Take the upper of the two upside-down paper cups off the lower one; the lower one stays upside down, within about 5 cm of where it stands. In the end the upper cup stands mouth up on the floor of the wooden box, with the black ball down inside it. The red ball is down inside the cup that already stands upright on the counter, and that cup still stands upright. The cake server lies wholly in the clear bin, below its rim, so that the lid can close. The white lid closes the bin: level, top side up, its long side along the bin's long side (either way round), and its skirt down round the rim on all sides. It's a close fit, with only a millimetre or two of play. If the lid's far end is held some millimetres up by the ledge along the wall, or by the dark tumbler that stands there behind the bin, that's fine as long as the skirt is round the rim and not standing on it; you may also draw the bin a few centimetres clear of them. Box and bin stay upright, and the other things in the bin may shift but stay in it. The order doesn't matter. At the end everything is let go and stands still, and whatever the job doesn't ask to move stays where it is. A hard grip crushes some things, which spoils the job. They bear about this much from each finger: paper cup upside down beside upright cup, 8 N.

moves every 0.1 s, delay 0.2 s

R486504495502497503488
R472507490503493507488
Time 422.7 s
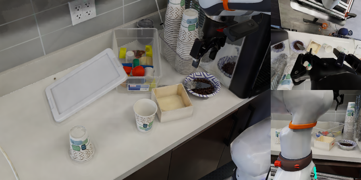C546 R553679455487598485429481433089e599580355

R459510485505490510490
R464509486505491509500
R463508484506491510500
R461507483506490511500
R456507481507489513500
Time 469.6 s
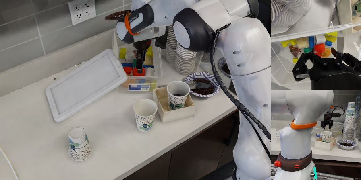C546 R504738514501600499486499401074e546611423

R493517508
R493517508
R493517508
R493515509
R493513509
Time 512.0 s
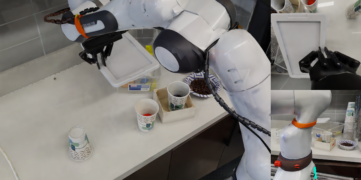C546 R465713490516599499413514452020e531609406

R486500514501517506490
R487500513501516505490
R487499512501516505490
R489499509500512504490
R489499509500511504490
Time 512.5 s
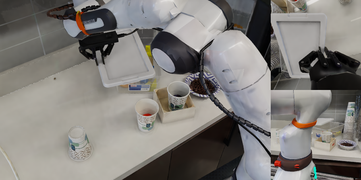C546 R463714495511599499404510475020e530611408

R489499509500511505490
R489499510500512505490
R489499510500512505490
R490499509499509504490
R490498506499506503490
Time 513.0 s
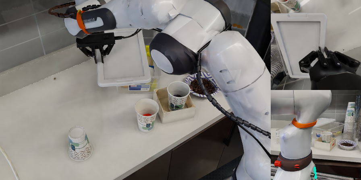C546 R462715499507600500401507490020e530613409

R491498503499503503490
R491498501499502502490
R491497501
R492497500
R493497500
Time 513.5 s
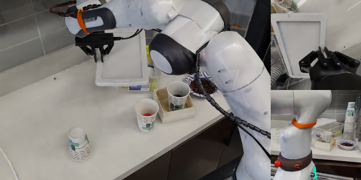C546 R461715500506600500400506497020e529614410

R496498500
hold
hold
R502500499
R502500499
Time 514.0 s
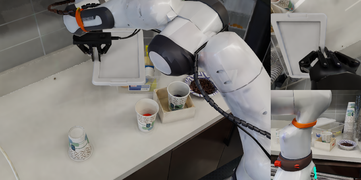C546 R459715501504600500400504497020e529615410

R502500499
hold
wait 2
R511499509499499502490
R522498519498499503490
R528497525497499504490
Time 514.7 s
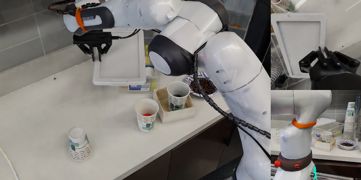C546 R459715501504600499400504497020e529615411

R533496530497499505490
R532495529497499505490
R528495525497498505490
R518495515498498504490
R513498511498498503490
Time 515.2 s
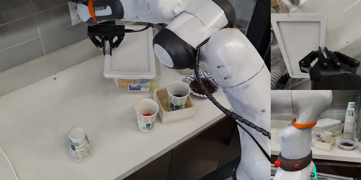C546 R471714511500600496400500499020e533615416

R509500508498498503490
R507501508498498503490
R507502509499498503490
R507502509499498503490
R504502506499498502490
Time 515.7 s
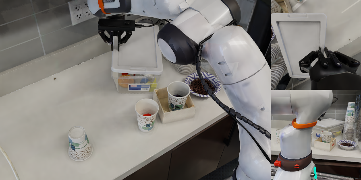C546 R477714516497600494400497498020e536615419

R501505504
R498507501
R497510500
R496511500
R497508502
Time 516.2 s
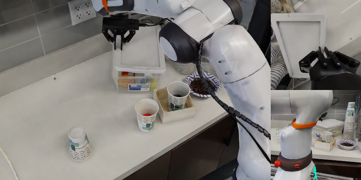C546 R480715518496600493400496498020e537616420

R497505503
R497503503
R497502503
R496502503
R496502503
R497502503
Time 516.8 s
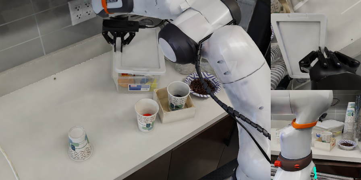C546 R479717518497600492400496498020e537617421

R498501502
hold
hold
hold
hold
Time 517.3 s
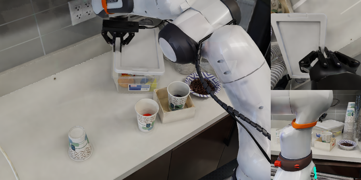C546 R479717519495600493400495497020e537617421

R498500497
R495500494
R493500492
R491500489
R491502488
R492503488500501498490
R494506490500501496490
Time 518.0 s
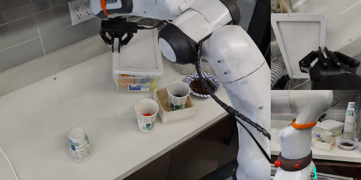C546 R477718518495600493400495496020e537617421

R496508491500502494490
R498510492501502493490
R499510494501502492490
R500509494502502492490
R501508495503502493490
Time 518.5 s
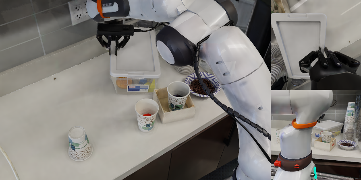C546 R474720515496600493400496495020e535618420

R502507495503502494490
R503507495504502495490
R504508494505502496490
R505508494505502496490
R506508492504502496490
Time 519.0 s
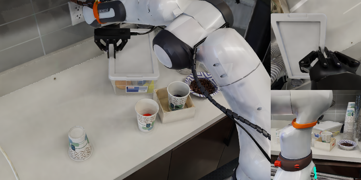C546 R472722514500600495400499495020e533620420

R506507491503502497490
R507506491502502497490
R507505491502502497490
R507505491501502497490
R507505491501502497490
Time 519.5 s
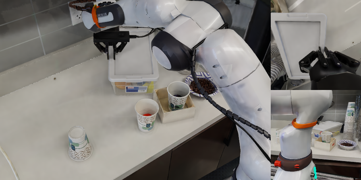C546 R472724514500600498400500495020e532620418

R507505491501502497490
R507505491501502497490
R507505491501502497490
R507505491501502497490
R504503496501502497516
R501501500501502497516
R501501500501502497516
R502501500501502497509
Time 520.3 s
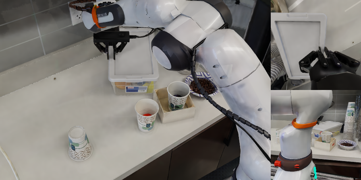C546 R472724514500600498400500495024e532619418

R501485499501502497500
R500469498501502497500
R490463491501502497500
R482462483500503496500
R478467477499503496500
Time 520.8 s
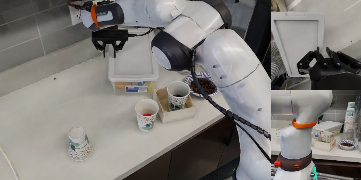C546 R470721515499600499400499495036e532619418

R485478480500502495500
R488485483500502495500
R492489485500502495500
R493490487500502495500
R493491488500502495500
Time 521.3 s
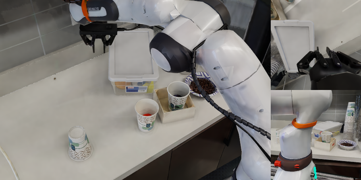C546 R460712510499600499400499495036e531618416

R495493489500502495500
R496495491500502495500
R498497492500503495500
R498498493500503495500
R498498493500502495500
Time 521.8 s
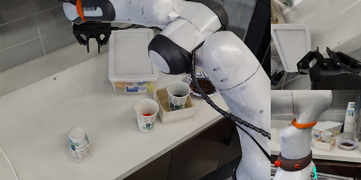C546 R455709507499600499400499495036e530618414

R497498494500502495500
R500499495500502495500
R502499496501502495500
R504500497501502495500
R505500497500502495500
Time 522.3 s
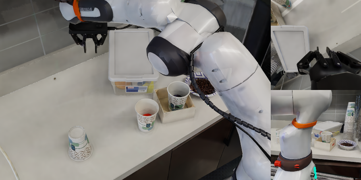C546 R453708505499600498400499495036e529619414

R505500497500502496500
R506500497500502496500
R505500498501502496500
R503500498501501497500
hold
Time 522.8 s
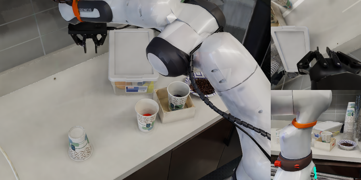C546 R453708505501600498400501496036e528620414

hold
hold
R502500502
hold
hold
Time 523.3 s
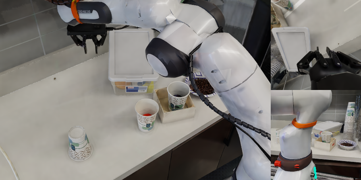C546 R454708504503600499400503497036e528620414

hold
hold
hold
hold
hold
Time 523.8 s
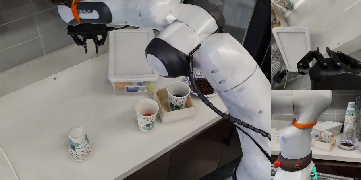C546 R454708505504600499400504497036e528620414

hold
hold
hold
hold
hold
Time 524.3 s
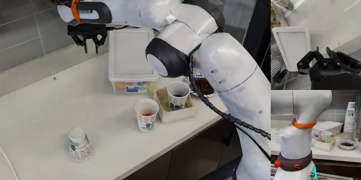C546 R454708505504600499400504497036e528620414

hold
hold
hold
hold
hold
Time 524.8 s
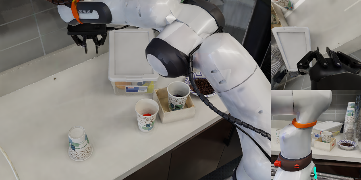C546 R454708505504600499400504497036e528620414

done
